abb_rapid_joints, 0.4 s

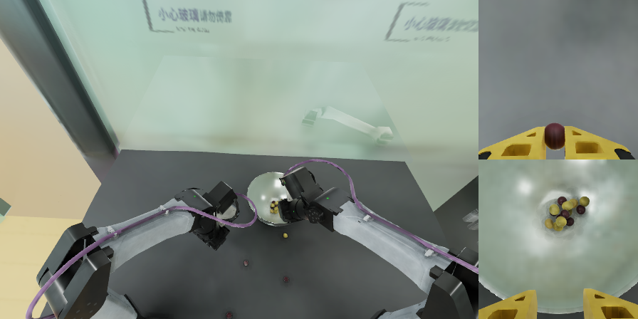R joints 37 89 67 -39 10 16, 322 -108 149, 49 14 -86, 31 -95 2, 23. L joints -40 90 63 -52 -1 -4, 239 113 95, 15 -11 -98, -59 -81 0, 7. Camera -74 36 826, 65 2 -76, 5 -100 2
T_ROB_R: MoveAbsJ [36.6,88.7,66.9,-38.8,10.0,15.8], vmax, fine, tool0;
T_ROB_R: g_MoveTo 23.2;
T_ROB_L: MoveAbsJ [-39.8,90.0,62.6,-51.6,-0.7,-3.6], vmax, fine, tool0;
T_ROB_L: g_MoveTo 6.9;

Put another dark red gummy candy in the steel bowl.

T_ROB_R: MoveAbsJ [46.4,72.5,43.7,-18.4,25.7,25.5], vmax, fine, tool0;
T_ROB_R: g_MoveTo 24.1;
T_ROB_L: MoveAbsJ [-39.0,88.0,65.2,-55.9,-0.6,-2.5], vmax, fine, tool0;
T_ROB_L: g_MoveTo 2.4;
